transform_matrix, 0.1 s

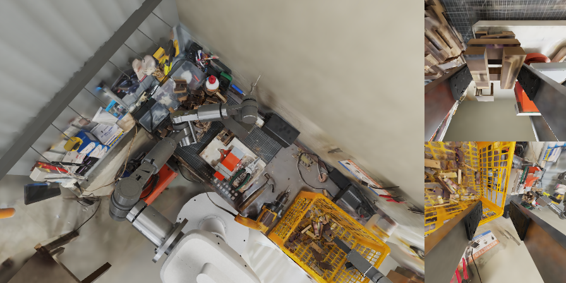R 375 -360 341, 17 62 -77, -6 78 62, 40. L 471 285 156, -38 2 -92, -5 -100 0, 59. Camera 235 189 1533, 12 10 -99, 62 -78 0
right matrix: -0.984 -0.059 0.170 0.375 0.060 0.785 0.617 -0.360 -0.170 0.617 -0.768 0.341; gripper: 0.040
left matrix: 0.923 -0.055 -0.380 0.471 -0.052 -0.998 0.019 0.285 -0.381 0.002 -0.925 0.156; gripper: 0.059

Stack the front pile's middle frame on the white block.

right matrix: -0.984 -0.055 0.171 0.375 0.063 0.787 0.614 -0.361 -0.168 0.614 -0.771 0.339
left matrix: 0.922 -0.061 -0.382 0.470 -0.059 -0.998 0.017 0.285 -0.382 0.007 -0.924 0.151; gripper: 0.019
